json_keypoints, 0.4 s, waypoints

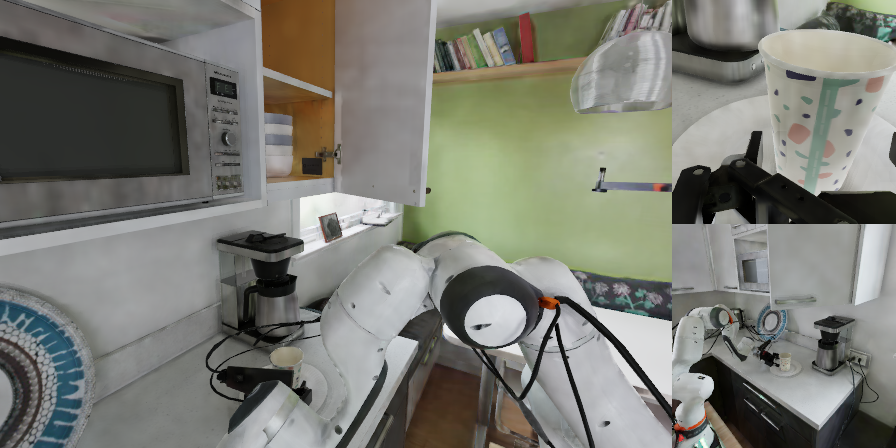R 604 47 52, 42 -88 -22, -90 -43 2, 87. Camera 113 601 613, 52 -83 -20, -85 -53 1
{"arm": {"points": [553.8, 152.5, 78.7, 652.1, 69.8, 51.0, 555.8, 23.7, 52.9]}}

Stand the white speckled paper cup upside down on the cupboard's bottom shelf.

{"arm": {"points": [565.6, 123.4, 70.2, 664.5, 42.3, 40.8, 568.9, -4.6, 41.4]}}
